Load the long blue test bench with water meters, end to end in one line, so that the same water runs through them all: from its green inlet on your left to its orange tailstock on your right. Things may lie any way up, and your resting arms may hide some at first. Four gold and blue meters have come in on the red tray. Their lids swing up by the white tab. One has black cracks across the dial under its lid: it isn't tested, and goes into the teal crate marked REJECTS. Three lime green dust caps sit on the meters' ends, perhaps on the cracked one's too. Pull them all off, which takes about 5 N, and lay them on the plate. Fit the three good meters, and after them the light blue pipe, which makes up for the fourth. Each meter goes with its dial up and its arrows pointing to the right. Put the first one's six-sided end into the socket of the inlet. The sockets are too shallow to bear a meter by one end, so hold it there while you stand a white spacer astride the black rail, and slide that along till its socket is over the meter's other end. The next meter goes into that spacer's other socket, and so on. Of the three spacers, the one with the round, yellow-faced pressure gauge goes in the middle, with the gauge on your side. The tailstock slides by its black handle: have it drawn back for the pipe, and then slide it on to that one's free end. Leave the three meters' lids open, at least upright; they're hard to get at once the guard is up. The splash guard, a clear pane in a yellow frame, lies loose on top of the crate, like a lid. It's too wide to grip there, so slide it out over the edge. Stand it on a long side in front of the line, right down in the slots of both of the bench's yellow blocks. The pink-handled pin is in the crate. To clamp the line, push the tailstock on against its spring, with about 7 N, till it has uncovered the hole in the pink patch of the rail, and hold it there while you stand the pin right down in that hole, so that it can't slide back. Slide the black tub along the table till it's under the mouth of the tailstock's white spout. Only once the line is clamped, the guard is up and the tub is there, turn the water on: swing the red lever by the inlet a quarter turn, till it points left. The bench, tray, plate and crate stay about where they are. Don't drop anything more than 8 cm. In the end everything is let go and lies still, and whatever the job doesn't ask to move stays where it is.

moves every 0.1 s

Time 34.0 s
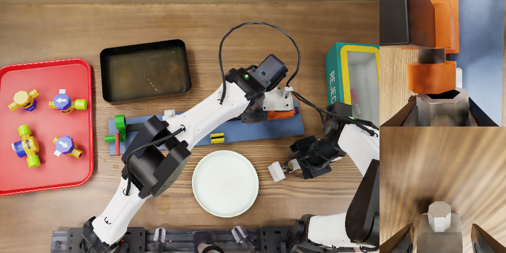C572 R570725292474596489535498406050 L545710329532593515510512401036

L499502506487499498490
L500503505489499497490
L502503503494500497490
L502501500
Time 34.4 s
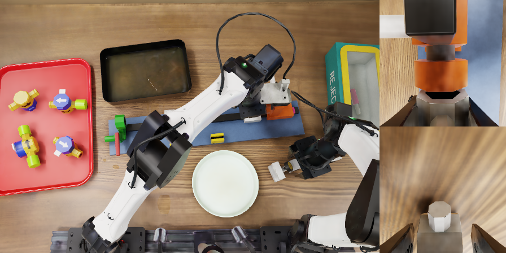C572 R570725292474596489535498406050 L544711331533594505511502401036

hold
R500500500501500500469 L501500500500499499537
R500500500501500500469 L501500500500499499537
R500500500501500500485 L500501499499500500520
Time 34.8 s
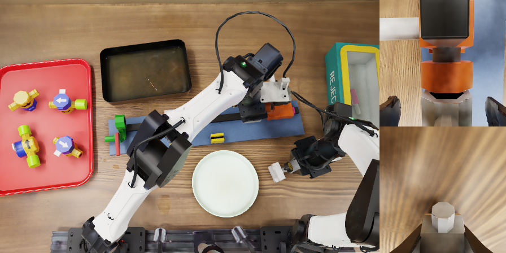C572 R570725292474596489535499406029 L545710332534594506512502401072

R499500500501500500490 L500501496
R499500500501500500490 L501501496
R500500500500500500490 L500503495
R501485503502500499490 L498495495
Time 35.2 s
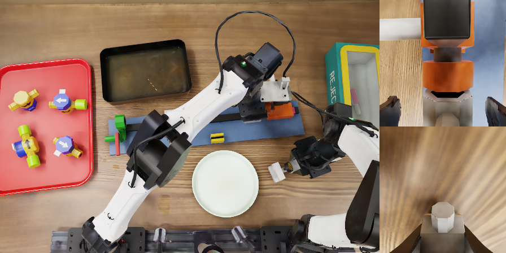C572 R570725292474596489535499406029 L544710332534594506512502401072

R501470506504500499490 L497487495
R502458512507500498490 L497479497
R504462521509500498490 L499478500
R501459523512497494490 L493463497502500497500
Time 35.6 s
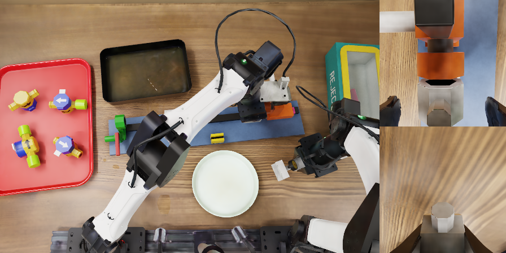C572 R570715292475597492535501407029 L543708330531595503512500401072

R496454519512493491490 L486447494502499496500
R492458522515492491490 L476448492504496494500
R492468527517494491490 L469455492507493491500
R491477524515495493490 L459473486505490494500
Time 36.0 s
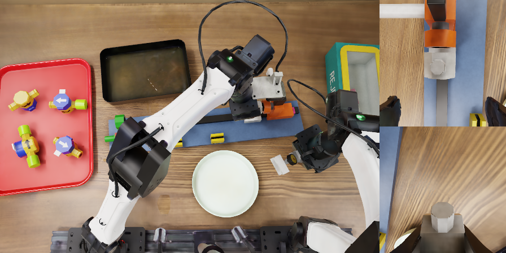C572 R567706296482598501545509411029 L537697329536593508514503401072

R493482520512497494490 L464490485501491498500
R492485514510497494490 L464498484500491498500
R490488511510496494490 L461498484502490497500
R487490508510495493490 L454494483503489496500
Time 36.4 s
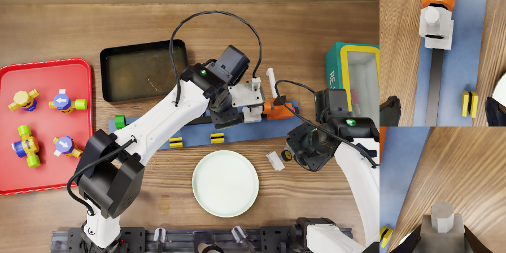C572 R563702300489599512553517417029 L523696324538592513524504403072

R491494504507497494490 L465489488503490496500
R491494504507497494490 L466491486503491495500
R490491509509496493490 L464496483502491495500
R487488513511495493490 L456499479501490494500
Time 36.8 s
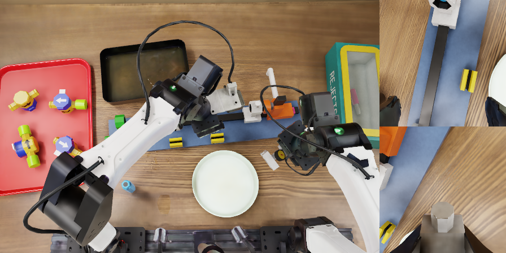C572 R559701301493598520561520423029 L512694320541589521534506406072

R487487514512495493490 L457496481503489493460
R488488514512495492490 L457497480503489493460
R488488513513495492490 L458500480502489494460
R493491509509498494490 L471502485501492496477
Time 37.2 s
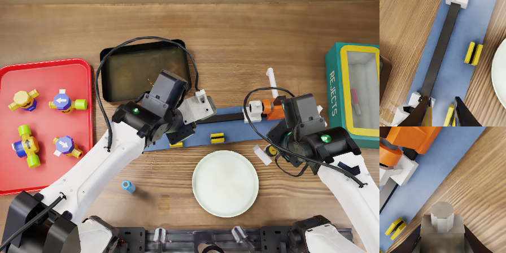C572 R554698305497595531569524432029 L498693316544585530545508411015

R493491509509498494490 L471503485502493496490
R491490512510497494490 L467505484503493495500
R487489514512496493490 L459506481503492495500
R493491511509498494490 L473503486502495496500
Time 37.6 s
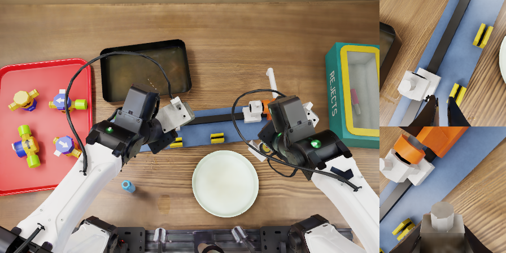C572 R549696308500592540575526439029 L486693313544582537554509416009

R493493510509497493490 L474505486503496496500
R491496512509496492490 L469507484503495495500
R486497514510493490490 L461509480503492495500
R492498510507496492490 L476505485503496496500
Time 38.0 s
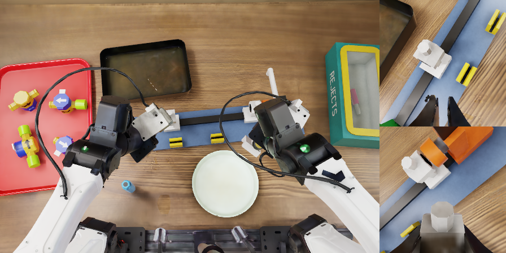C572 R545695311502587548580527447029 L475693310544578545562510422009

R494499510507496491490 L478508484502497496500
R491496512509495491490 L473512481501496496500
R487495514511493491490 L465514477501493495500
R492496510508495492490 L478511481501497496500
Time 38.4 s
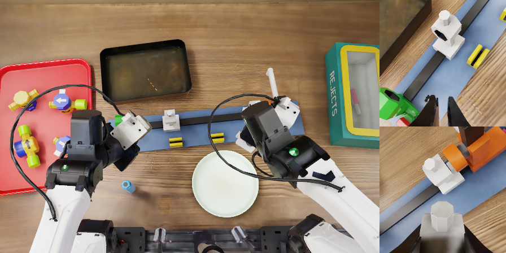C572 R541694314503582556585527455029 L464695306542575551570509429009

R492497510508495491490 L479511483502498495500
R489496513510494490490 L474512482502496494500
R486496514511493490490 L469513480503495493500
R487497513512493489490 L471513481504496492500
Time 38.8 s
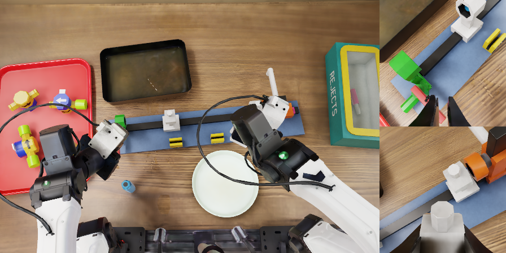C572 R536694318503576565590527465029 L451697302539572558579506439009

R487497514512493488490 L473514482505497492500
R487498513512493488490 L475515483505497492500
R488498513511493488490 L474509487508498494500
R489499512511493488490 L472505490509499495500
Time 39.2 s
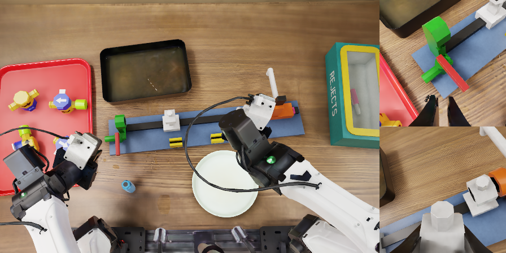C572 R530693322502566575594524477029 L438700298536567565586502450009

R488499512511494488490 L470500493512499497500
R491499509508495489490 L478496497512501499500
R491500508508495489490 L476495498512500501500
R489500510510495490490 L471499495511497500500
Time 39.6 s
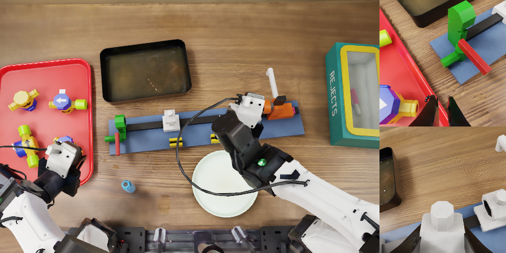C572 R525693325501558581597519486029 L427702295534562571590501456009

R487501511511494489490 L465503493511495499500
R492503508507495490490 L476502495509498500500
R492503507507495489490 L476503496509498501500
R489502509509495490490 L471504495509496502500
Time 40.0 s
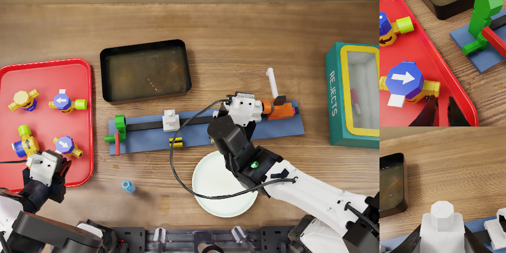C572 R521694328498549587599514494029 L417705292531557576593499463009

R486504510510494489490 L464509493509494500500
R491506506507495489490 L472506495508495501500
R488509508508494488490 L473511499508495501500
R484509510510492488490 L474515502507494500500
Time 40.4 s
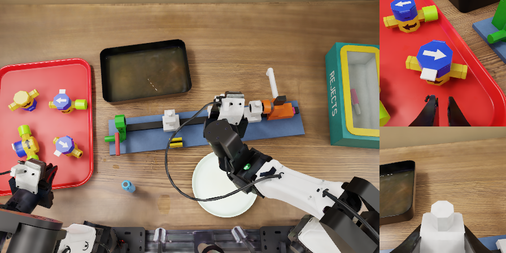C572 R517695332494539592600509502029 L406710290526552581595499470009

R486511508508493488490 L481514502506495497500
R493518503504496489490 L493512507504497498500
R496518502502498492490 L499511512503499500500
R496518501501499495490 L507512514
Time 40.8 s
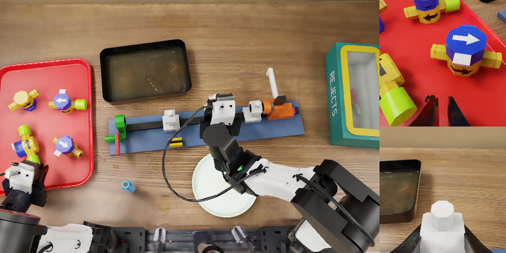C572 R514700334492534594600501508029 L399715293520551584596506473009

R497516501501499496490 L517514512500500493500
R497512501 L519512508499500492500
R497511500 L516507504499500492500
R496510500500499499490 L514505501500500493500
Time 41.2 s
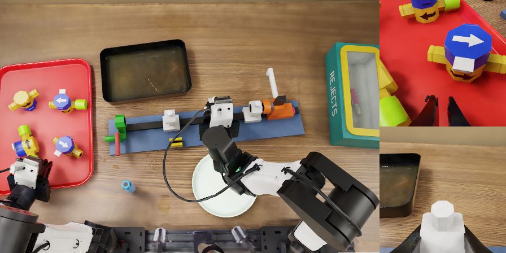C572 R514703334492534594600499509029 L400718295521551583596504473009

R495510500 L513504500500500494500
R494510500500499501490 L513503500500500495500
R494511500 L512503500500500496500
R494509499 L512503500500500496500
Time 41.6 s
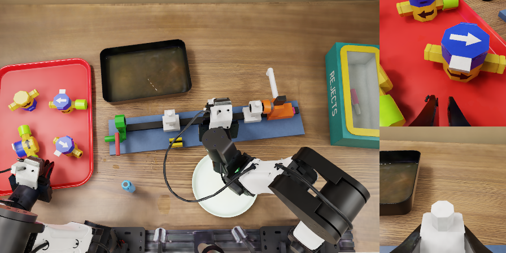C572 R514706334492534594600499509029 L402719295522551583596502474009

R494507499 L510501501501500497500
R494503499 L506500501
R495502500 L503499501
R495502500 L501498501
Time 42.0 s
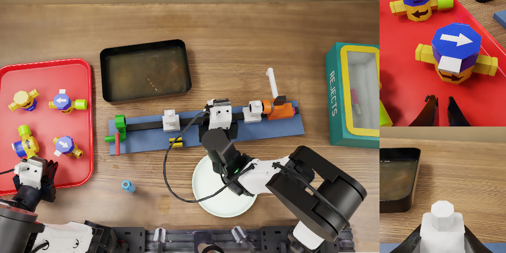C572 R514707334492534594600498509029 L404719295523550583596499474009

R495502500
R495501500
R496499501
R497498502
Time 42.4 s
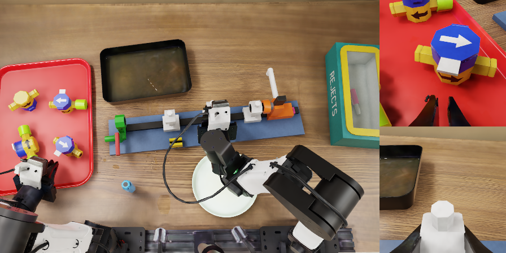C572 R513708333491534593599498510029 L404719295523550584596499474009

R498497502
R498497502
R498497502
R498497502
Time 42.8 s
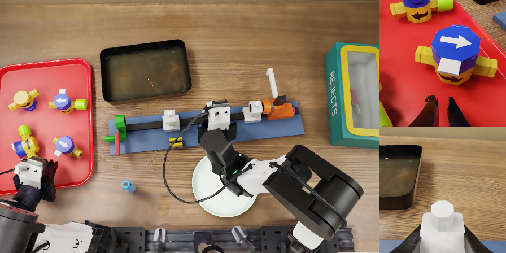C572 R513708333491534594600499510029 L404719295523550584596500474009

R498497502
R498497502
R499498501
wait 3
R500500500499500500490 L500500504499500502500
